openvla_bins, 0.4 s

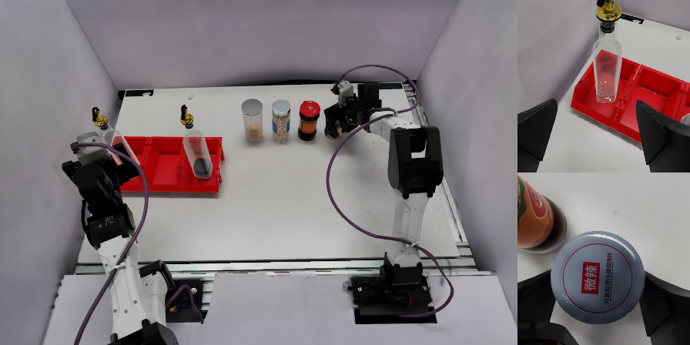R 265 -166 1147, -42 -17 89, 82 -50 29, 76. L -387 -26 845, -40 -66 64, 91 -37 19, 85. Camera 952, -4 -52 -85

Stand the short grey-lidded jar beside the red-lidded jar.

146 142 84 125 126 126 227 128 128 128 128 128 128 254
